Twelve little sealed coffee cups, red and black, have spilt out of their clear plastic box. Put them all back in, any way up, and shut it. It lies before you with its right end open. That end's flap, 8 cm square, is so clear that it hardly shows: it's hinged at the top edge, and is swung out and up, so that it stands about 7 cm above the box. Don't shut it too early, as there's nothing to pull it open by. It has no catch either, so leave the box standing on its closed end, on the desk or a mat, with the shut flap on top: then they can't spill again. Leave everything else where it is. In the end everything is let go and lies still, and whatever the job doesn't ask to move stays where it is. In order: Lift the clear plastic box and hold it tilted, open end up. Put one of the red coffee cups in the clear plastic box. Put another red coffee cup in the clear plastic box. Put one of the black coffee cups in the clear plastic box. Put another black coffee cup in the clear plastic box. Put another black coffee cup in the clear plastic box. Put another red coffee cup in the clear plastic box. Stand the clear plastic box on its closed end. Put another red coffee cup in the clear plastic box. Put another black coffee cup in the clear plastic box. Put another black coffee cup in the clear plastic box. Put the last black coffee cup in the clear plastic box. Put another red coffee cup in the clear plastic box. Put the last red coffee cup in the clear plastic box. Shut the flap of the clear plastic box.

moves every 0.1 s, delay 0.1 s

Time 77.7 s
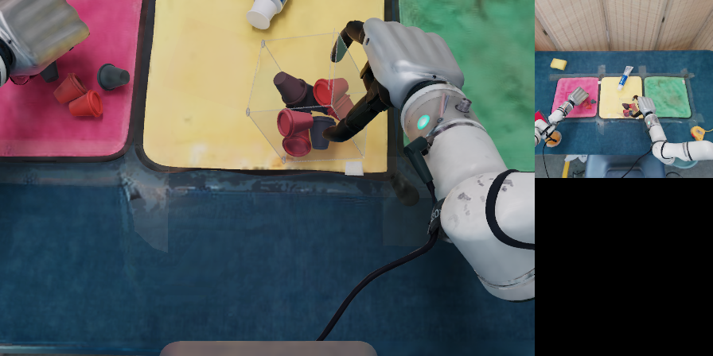C565 R515684357432573508511499599082e583607302 L435707380491599508570501571028e409611296

L507458499500498497490
L513450495498496495490
L527451491496494491490
L536457487495492489490
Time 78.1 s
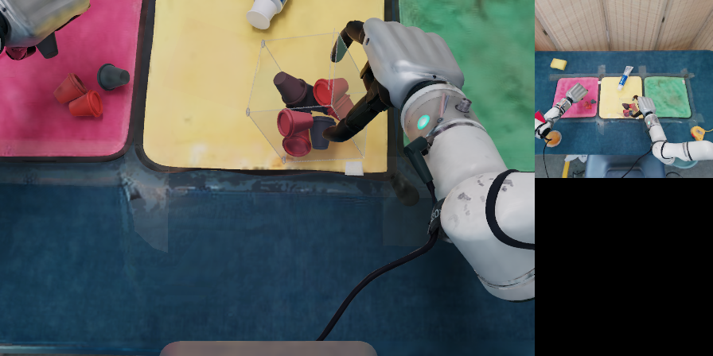C565 R515684357432573508511499599082e583607302 L440689378494600507568499574028e403598296

L543462483494490486490
L543461485495490487490
L545469485495491489490
L550477484495492489490
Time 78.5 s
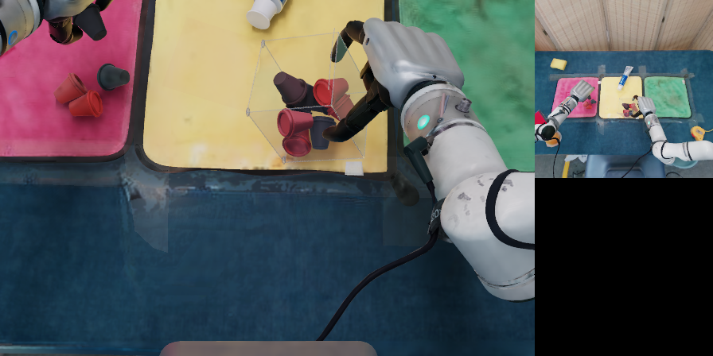C565 R515684357432573508511499599082e583607302 L459674372512599500556493582028e406585299

L554486481495492489490
L554491480496492489490
L556494478496492489490
L557493479495492489490
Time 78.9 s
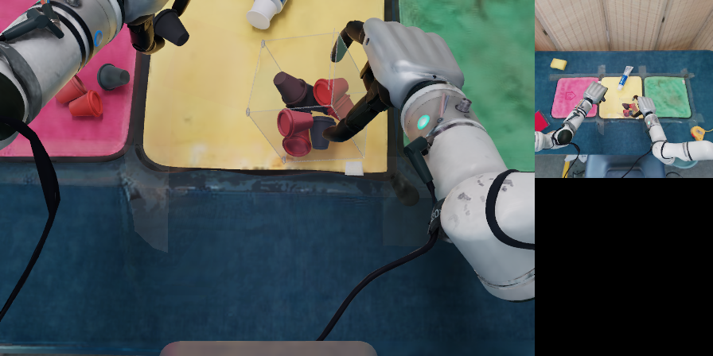C565 R515684357432573508511499599082e583607302 L481670364528596496544490589028e418583306

L555494481496493490490
L551497481496494491490
L540510485497496494490
L530520491498497496490
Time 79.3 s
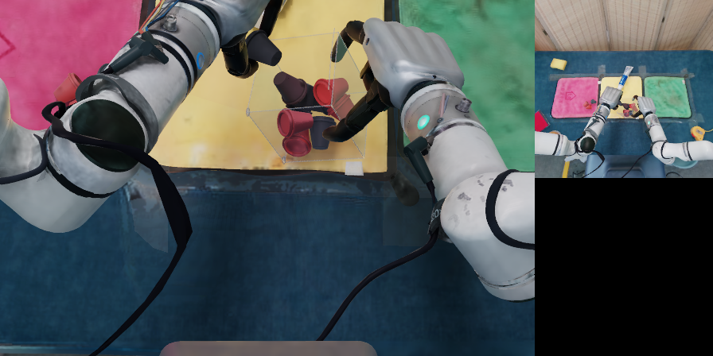C565 R515684357432573508511499599082e583607302 L501670358540591494536490593028e431588310

L517520495
L511515497
L504508500501500500521
L501503499500501501521
